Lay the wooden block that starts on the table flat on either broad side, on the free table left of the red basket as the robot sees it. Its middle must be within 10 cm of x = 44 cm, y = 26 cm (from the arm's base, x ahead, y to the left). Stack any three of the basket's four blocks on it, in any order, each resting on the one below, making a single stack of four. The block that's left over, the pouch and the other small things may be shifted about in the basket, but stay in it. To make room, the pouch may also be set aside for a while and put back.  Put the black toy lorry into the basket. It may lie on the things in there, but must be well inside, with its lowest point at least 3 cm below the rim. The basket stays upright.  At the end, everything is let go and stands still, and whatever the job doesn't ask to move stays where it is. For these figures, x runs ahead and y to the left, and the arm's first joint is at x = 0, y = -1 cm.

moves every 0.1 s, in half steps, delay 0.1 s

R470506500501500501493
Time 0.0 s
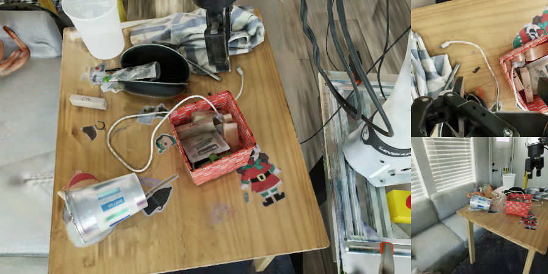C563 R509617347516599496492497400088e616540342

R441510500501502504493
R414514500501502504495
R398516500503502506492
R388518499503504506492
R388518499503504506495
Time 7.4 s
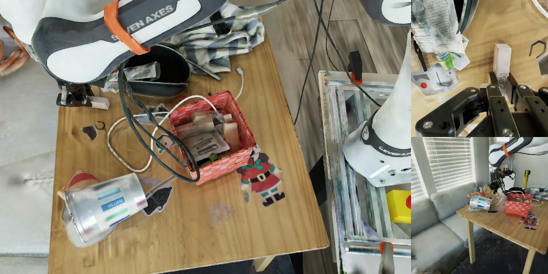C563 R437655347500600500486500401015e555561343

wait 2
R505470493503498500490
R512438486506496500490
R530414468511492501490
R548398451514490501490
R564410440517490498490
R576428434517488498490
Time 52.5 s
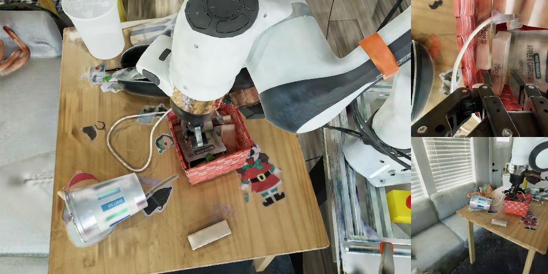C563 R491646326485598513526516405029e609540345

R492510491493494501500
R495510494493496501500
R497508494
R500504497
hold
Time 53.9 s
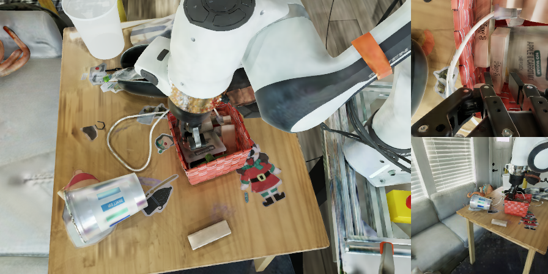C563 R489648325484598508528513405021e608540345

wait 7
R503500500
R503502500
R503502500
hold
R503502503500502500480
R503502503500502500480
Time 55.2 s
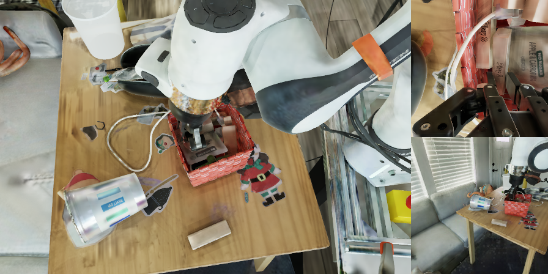C563 R490648325484598509529513405019e608540345

R503502503500502500482
R503502503500502500483
R503502503500502500483
R503502503500502500483
hold
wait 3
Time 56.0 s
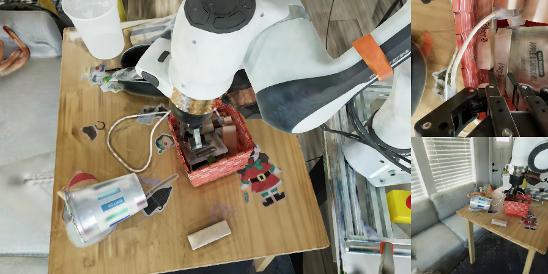C563 R490648325484598509528513405017e608540345

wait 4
R503492503
R504482502
R506468500
R509456498
R506438492
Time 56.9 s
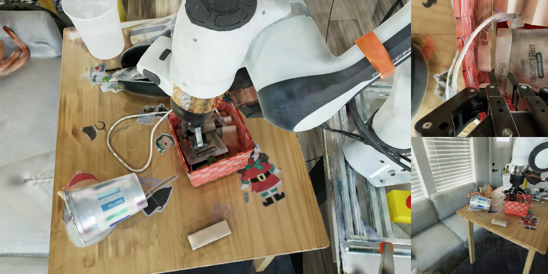C563 R491647325486599509527513405016e610540346

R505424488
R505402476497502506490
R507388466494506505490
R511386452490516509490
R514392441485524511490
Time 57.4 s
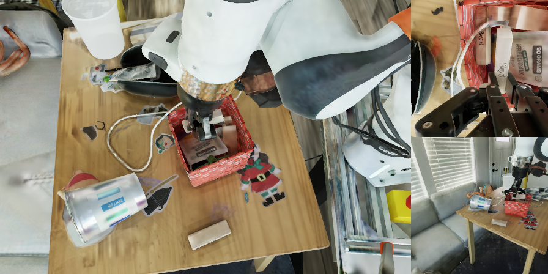C563 R495634323484598509524513404015e618541348

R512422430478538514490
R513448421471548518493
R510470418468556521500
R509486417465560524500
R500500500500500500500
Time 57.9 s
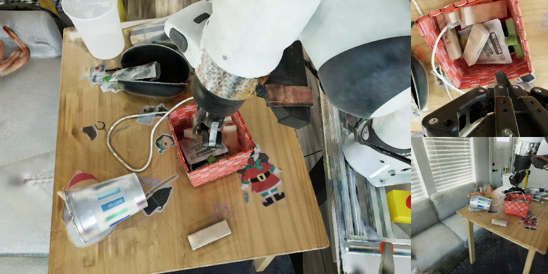C563 R498626311476597501493499400000e625542349

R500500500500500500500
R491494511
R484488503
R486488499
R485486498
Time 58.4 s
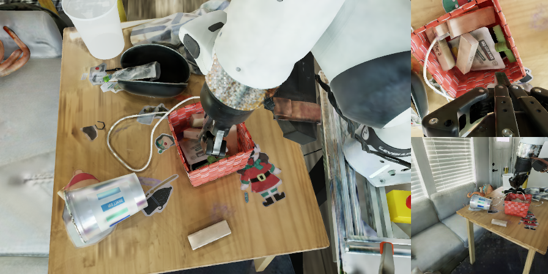C563 R500627311477597502492500400000e627542349

R485486498
R485486498
R485486498
R487488498
R489492497
R492496497
R494500497
R497502497
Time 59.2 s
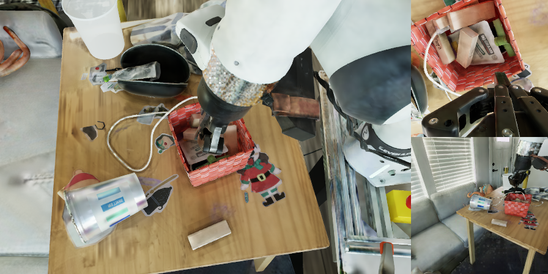C563 R499625311475597501493500400000e627542349

R499504499
hold
hold
hold
hold
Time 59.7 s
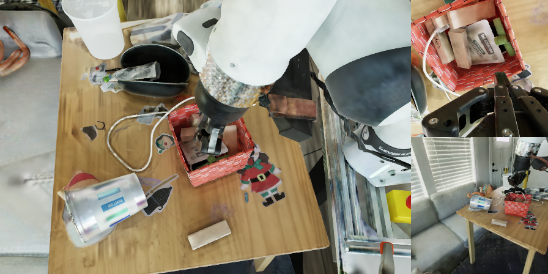C563 R498626311476597502493500400000e626542348

hold
R507502529499490501514
R511504557499478501513
R514504557499480501510
R522508572497476503514
R529510577497472506512
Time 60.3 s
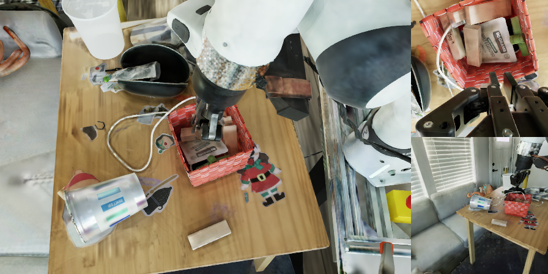C563 R498626319477597500503501400017e627542350

R528510558497476506510
R529510565497474506514
R528510567498472507513
R524510556498476507513
R520522544498482507510
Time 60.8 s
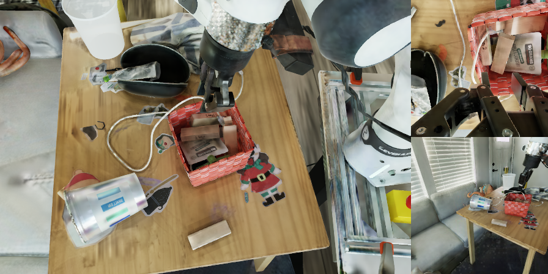C563 R500627330478597496517500401036e631544354

R517534531498486507500
R513544518498490507500
R511548509500494506500
R508544503500496506500
R507532502503498506500
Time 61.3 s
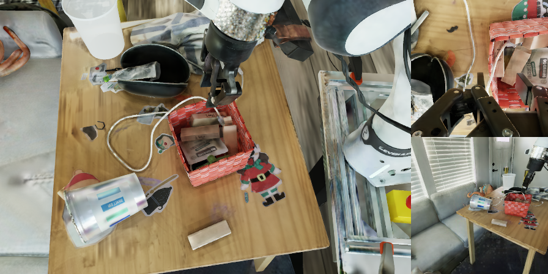C563 R502633335477597492524498403043e633545356

R503528503503498506500
R501526504
R500528506
R501530507
R501532507
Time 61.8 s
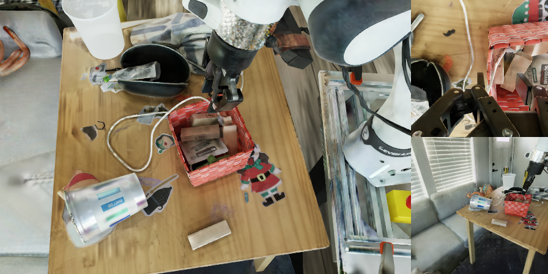C563 R502636335477597492524498403043e633545356

R501528507
R501522507
R500516508
R500512508
R500510508
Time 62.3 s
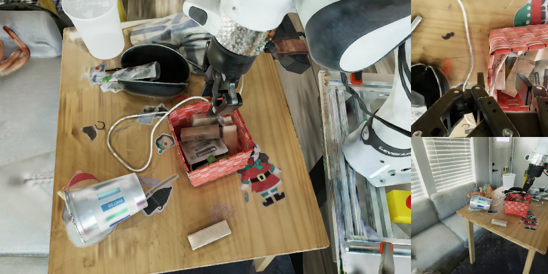C563 R502638335476597492524498403043e632545356

R501510504
R503506500
R503502497
R502498496
R502496496
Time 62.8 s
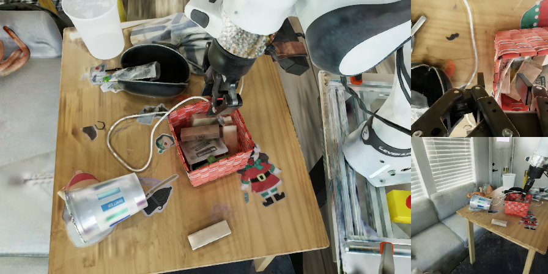C563 R502640336475597494525500403043e632545356

R502496496
R502496496
R502496496
R502498496
R503498497
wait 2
